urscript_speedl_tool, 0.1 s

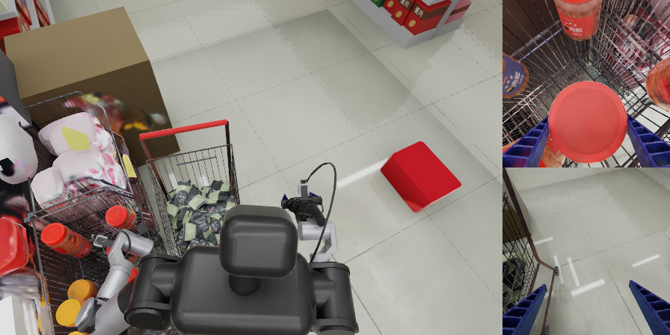R 227 1184 529, -11 58 81, 99 0 13, 103. L -542 1306 310, -56 82 12, 21 0 98, 88. Camera 1421, 2 87 48, 100 -2 0

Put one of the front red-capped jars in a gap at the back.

speedl(in_tool([0.000, 0.000, 0.000, 0.00, 0.00, 0.00]), a=5) # right
rq_move(0) # right
speedl(in_tool([0.048, -0.031, 0.019, 0.00, 0.00, 0.00]), a=5) # left
rq_move(138) # left
